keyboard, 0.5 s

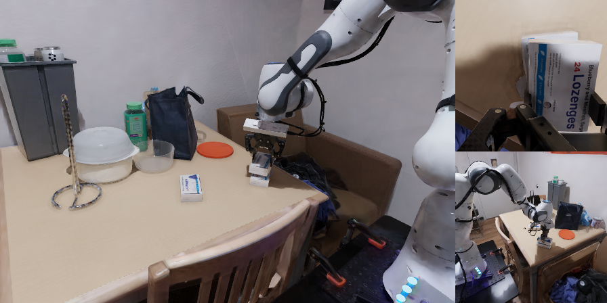R 154 458 934, 0 100 1, -95 -1 31, 60. Camera 522, 3 41 91, 100 -7 0

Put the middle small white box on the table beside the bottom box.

> r1 x40
